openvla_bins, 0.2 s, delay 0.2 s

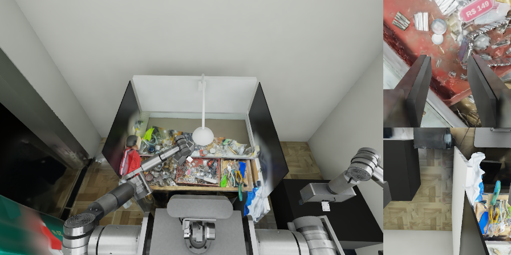R 515 322 810, 1 62 78, -100 -1 1, 80. L -33 223 1268, 11 53 84, -65 68 -34, 24. Camera 1143, 0 -64 -77

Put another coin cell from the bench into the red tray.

128 128 128 128 128 128 253 95 113 138 120 127 138 72
